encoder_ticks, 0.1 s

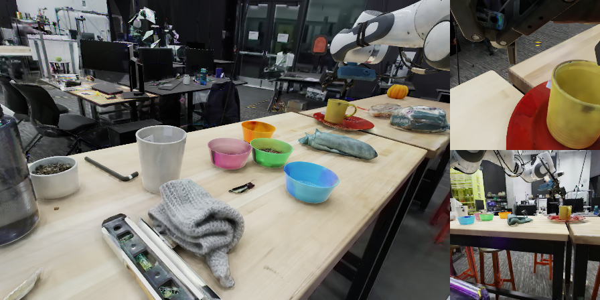R joints -25 34 -12 -70 7 136 0, 701 -483 145, 41 -31 -86, -61 -80 0, 83. Camera 118 571 295, 71 -58 -39, -60 -80 8
1763,2433,1914,1247,2123,3595,2048,83

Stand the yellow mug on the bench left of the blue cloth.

1756,2449,1917,1236,2128,3621,2041,47
